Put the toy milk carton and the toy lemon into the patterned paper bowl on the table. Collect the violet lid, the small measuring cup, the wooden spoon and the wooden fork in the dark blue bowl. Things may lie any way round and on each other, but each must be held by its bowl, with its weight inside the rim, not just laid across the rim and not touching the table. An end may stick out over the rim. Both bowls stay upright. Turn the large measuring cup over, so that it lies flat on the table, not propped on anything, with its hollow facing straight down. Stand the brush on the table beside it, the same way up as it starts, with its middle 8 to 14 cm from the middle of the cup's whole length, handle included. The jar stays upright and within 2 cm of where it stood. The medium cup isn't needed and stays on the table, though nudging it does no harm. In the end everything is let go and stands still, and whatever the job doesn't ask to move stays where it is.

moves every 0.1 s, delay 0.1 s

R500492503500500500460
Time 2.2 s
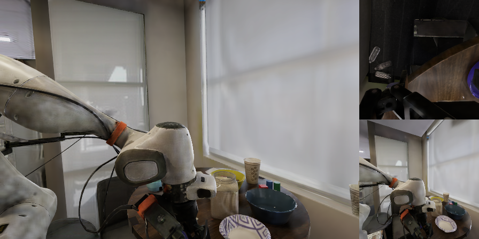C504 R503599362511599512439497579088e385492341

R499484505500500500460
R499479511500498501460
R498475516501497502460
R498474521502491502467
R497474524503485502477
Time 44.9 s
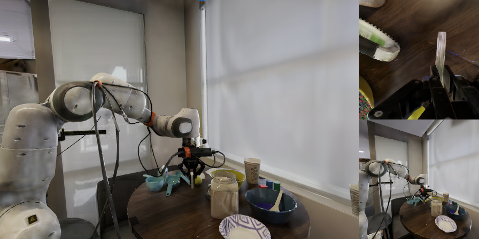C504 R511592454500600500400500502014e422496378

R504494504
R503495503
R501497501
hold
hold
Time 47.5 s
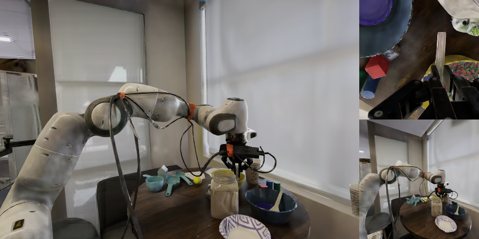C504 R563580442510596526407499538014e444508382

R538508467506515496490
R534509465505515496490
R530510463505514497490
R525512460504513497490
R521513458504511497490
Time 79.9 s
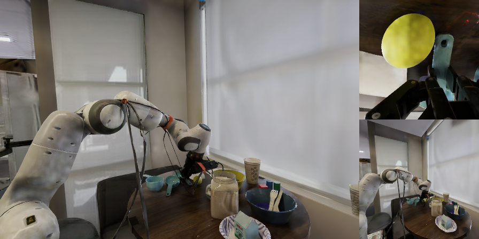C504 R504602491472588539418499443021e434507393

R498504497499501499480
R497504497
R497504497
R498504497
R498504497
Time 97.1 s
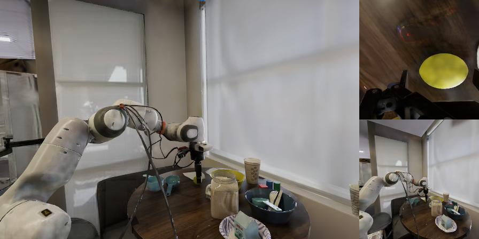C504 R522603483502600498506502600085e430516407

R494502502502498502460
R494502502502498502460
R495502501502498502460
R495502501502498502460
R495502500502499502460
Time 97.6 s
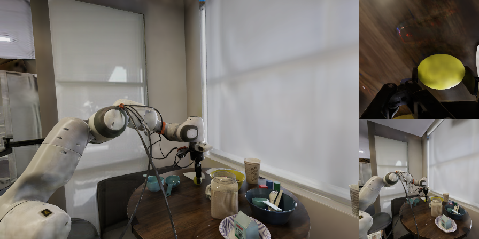C504 R522603483502600498505502600063e430516407

R495502500501499502460
R496502500
R496502500
R496502499
R497502499
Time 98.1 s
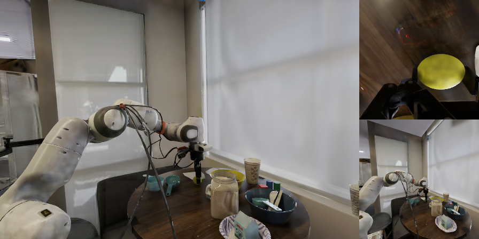C504 R521603484501600500504500600063e430515407

R497494498
R497485496
R496479487
R496472478
R495470466
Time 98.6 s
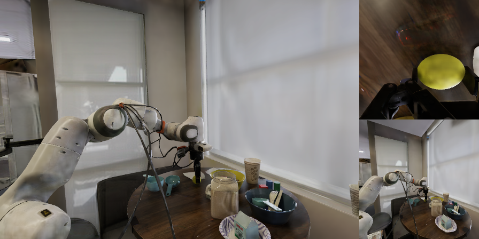C504 R520602484501600501504499600063e430514405

R494471456499499500490
R493474449498497498490
R492478446498496497490
R492481447499495496490
R491483448500494495490
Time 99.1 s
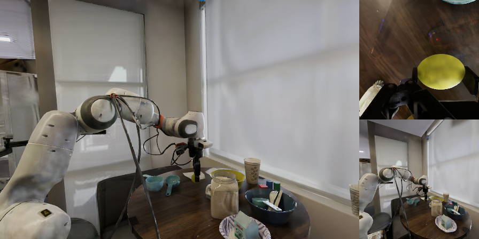C504 R518595471499600501501499600063e426505396

R491484451500494495490
R492486456500494496490
R494486462499495496490
R498488473499497496490
R501489477499498496490
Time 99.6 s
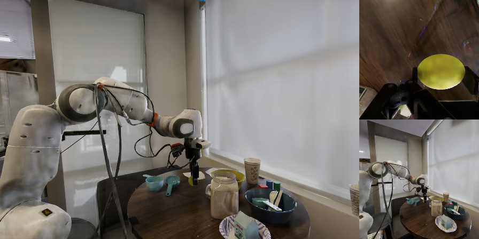C504 R514592456501600502494498600063e421497383

R503490480499498496490
R505491480499498496490
R507490481499498496490
R507489482499499496490
R508489483499499496490
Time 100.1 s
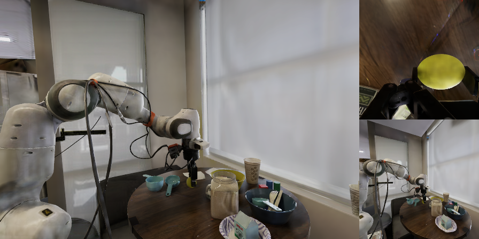C504 R511592451502600503491498600063e419495377

R508489483499499496490
R508489484499499496490
R509490487499499496490
R510490490499500497490
R511491492498500497490
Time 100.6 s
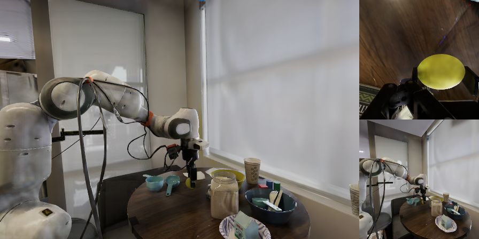C504 R510591448502600503489497599063e418494374

R512491492498500497490
R512491492498501497490
R510492494499501497490
R508493497
R505495500
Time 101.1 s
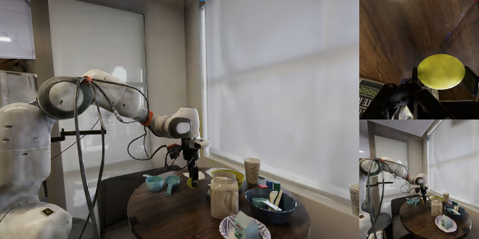C504 R513590446504600502489498599063e417493373

R503497502
R501499502
hold
hold
hold
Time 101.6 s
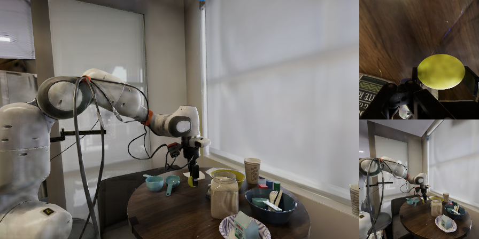C504 R513588446505600503488498599063e417493373

hold
hold
hold
hold
hold
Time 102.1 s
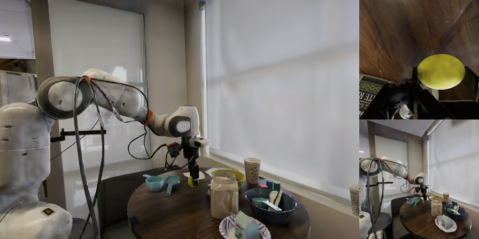C504 R513588446505600502490498599063e417493373

hold
hold
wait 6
R498498486
R496496473499499500490
R495493460499498500490
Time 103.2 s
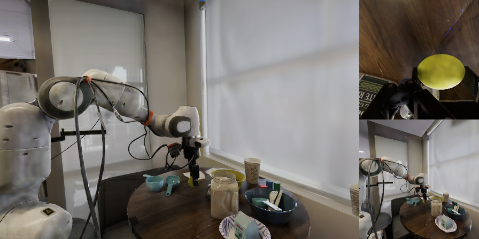C504 R514589445506600501489500599063e417493372

R491490452500496500490
R488489448500494500490
R486489447501492500490
R487490448502490500490
R488492449502488500490
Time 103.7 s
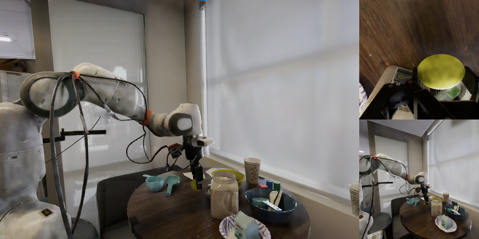C504 R516585427509600496487505599063e415491363

R489494449502488500490
R491496450503488500490
R494499451503488499490
R497500453504487499490
R501503456505487498490
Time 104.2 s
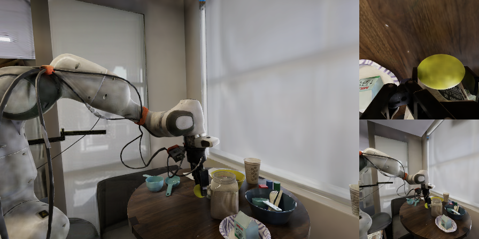C504 R518583410510599496478506597063e411491351

R506504458506487497490
R512507461506487496490
R515509464507487495490
R519512467507488495490
R521513469507489496490
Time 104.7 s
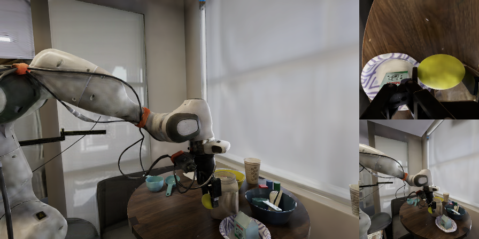C504 R525584391513599500467504594063e409491344

R522515473506491497490
R522516478505493498490
R520516486504494498490
R518517491503495498490
R517516495502496498490
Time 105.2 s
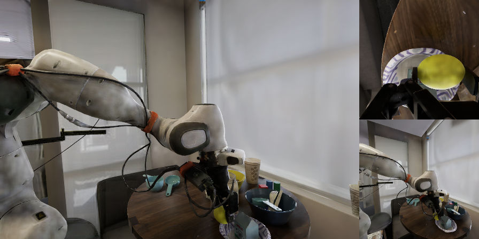C504 R531588381515599504463502593063e411491344

R516515497502497499490
R515513498502497499490
R512510500502497499490
R510510501502497498490
R507510503502497498490
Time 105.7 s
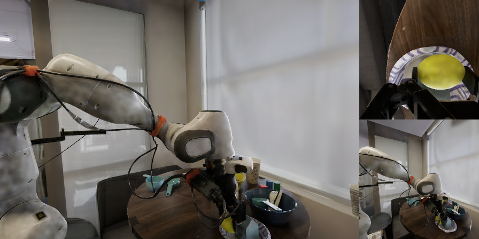C504 R535593378515599504462502593063e414491349

R505511504503497498490
R504512504503497498490
R503511504503497498490
R502509504503497499490
R501508504503497499490
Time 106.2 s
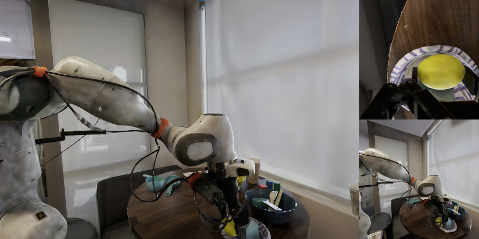C504 R536595378515599503462503593063e416491351

R501506504504497499490
R501505504504497498490
R501505504503497498490
R500504503502497499490
R499504503
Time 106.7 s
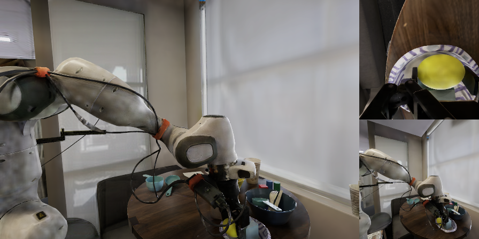C504 R537596379516599505461501592063e416491352

R499502502
R499501501501500500514
R499501501500500500511
R499500500500500500511
R499500500500500500505
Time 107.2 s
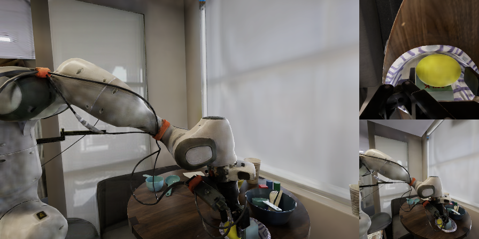C504 R537597379516599507460500591072e416491352

hold
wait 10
R498489499
R497479498
R491472504
R485467510
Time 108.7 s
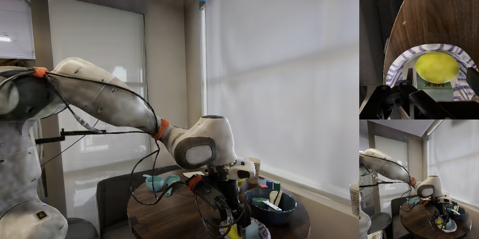C504 R537595379517598507459501591074e415491350

R477467519
R473468524
R470471528500502502500
R468474529499503502500
R466478529499503502476
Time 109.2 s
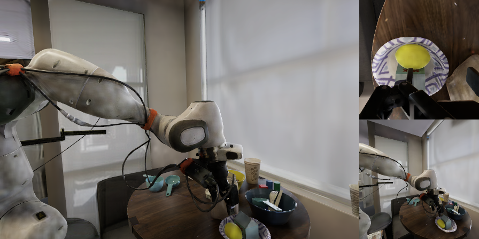C504 R531584388517598508458500591074e410491343

R465482529498503502476
R464485528498505502479
R464487528498507502489
R465490528498510502500
R465492528497512502500
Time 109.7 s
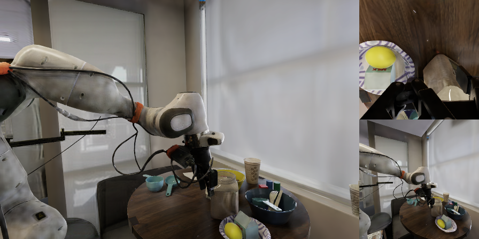C504 R519576403517598508461499592050e405491339

R465495528497515502500
R465497528496517502500
R466499528496519501500
R467500528496520501500
R467502527496521501500
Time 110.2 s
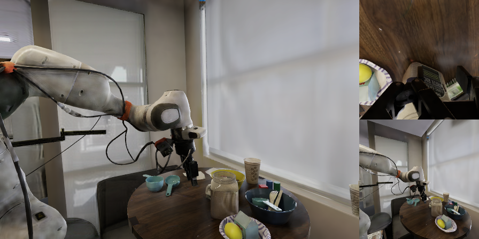C504 R507574417517598505478499598050e402491340

R468503527495521501500
R469504527495521501500
R471505528495522500500
R473506529495522500500
R473507530494522500500
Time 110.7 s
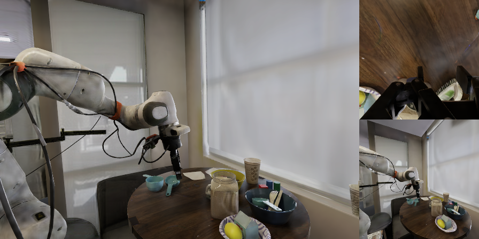C504 R494573430518598501502499600050e400490344

R474507531494522500500
R475505533494522500500
R476504535495522500500
R476504536495522499500
R475504537495522499500
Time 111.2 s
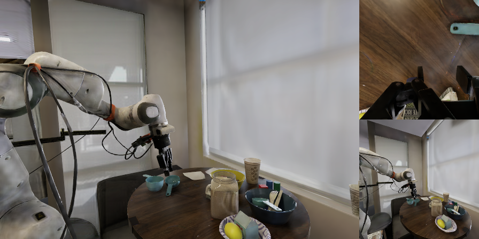C504 R484574441519598495523501597050e400490350

R474504538495522499500
R473503538495522499500
R473503539495521499500
R474503539495521499500
R474504539495522499500
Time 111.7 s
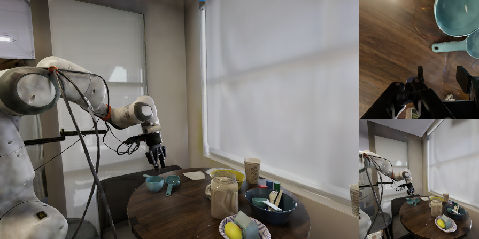C504 R474574455520597489546501589050e402490358

R474504540495522498500
R473504540495522498500
R473505541495520498500
R473504541495519498500
R474505541496517498500
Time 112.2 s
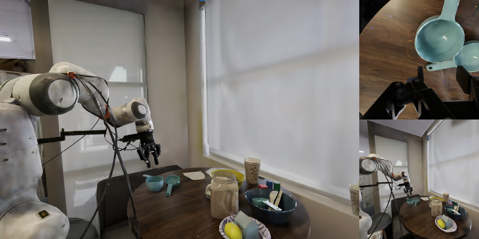C504 R463574469521596483565499576050e405491369

R474505541496515498500
R475506539496512499500
R478506535496509499500
R482506529496507500500
R486508524496505500500
